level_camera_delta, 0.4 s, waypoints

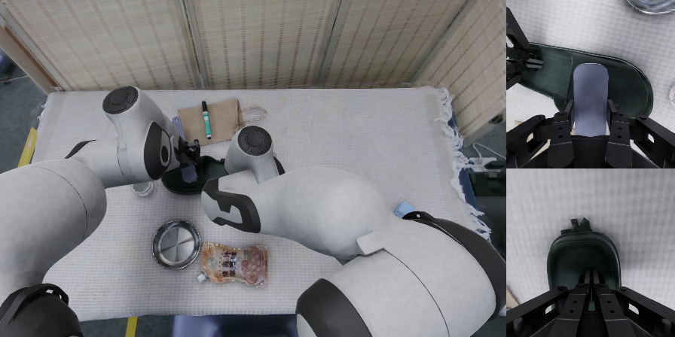R -57 878 307, -19 98 10, -4 10 -99, 1. L -187 803 325, 16 99 2, -95 16 -27, 35. Camera 910, 0 93 36, 100 0 0

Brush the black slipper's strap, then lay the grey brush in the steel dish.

R500512503499498500499 L506505507500500499465
